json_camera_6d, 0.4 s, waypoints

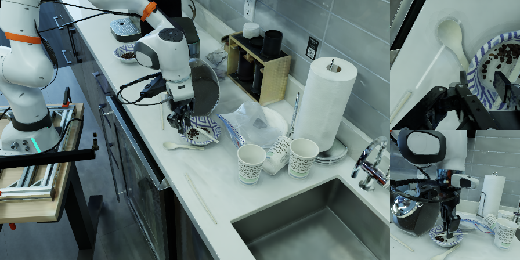R -37 -10 1290, 9 75 65, 51 -60 62, 40. Camera 921, 0 -76 -65
{"arm": {"position": [-0.037, -0.010, 1.290], "rotation": [-0.855, -0.277, 0.438, 0.511, -0.595, 0.620], "gripper": 0.040}}

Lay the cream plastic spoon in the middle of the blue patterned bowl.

{"arm": {"position": [-0.090, -0.001, 1.283], "rotation": [-0.994, -0.077, 0.082, 0.112, -0.649, 0.753], "gripper": 0.048}}
